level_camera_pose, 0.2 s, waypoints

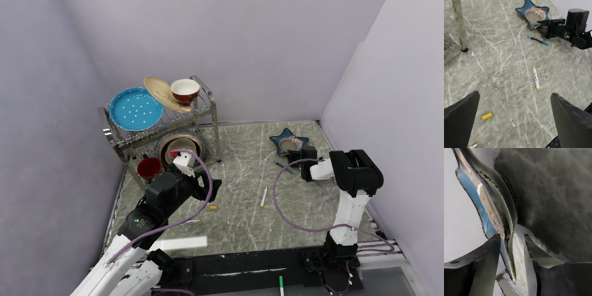R 340 825 613, 10 54 84, -6 84 -54, 31. L -65 549 319, 54 25 80, 83 -30 -47, 88. Camera 850, -2 78 63, 100 3 0
R585706403510554584494584446031 L484637330554525580583470453088

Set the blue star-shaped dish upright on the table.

R585706405510553584494585448030
